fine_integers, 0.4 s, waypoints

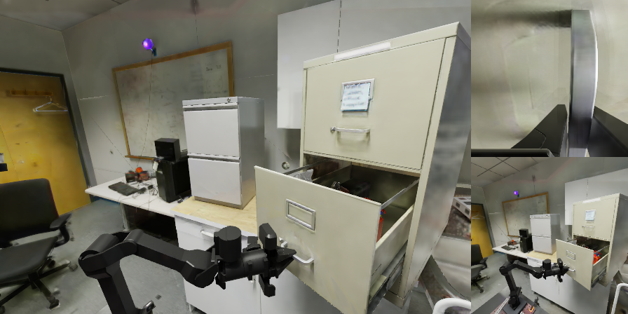R 291 -366 219, 71 -70 -3, 2 -2 100, 7. Camera -168 -488 614, 82 52 -24, 53 -85 -5
29101,-36647,21896,15056,6359,6141,712

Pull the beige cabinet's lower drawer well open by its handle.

28275,-36269,21811,15133,6479,6099,0
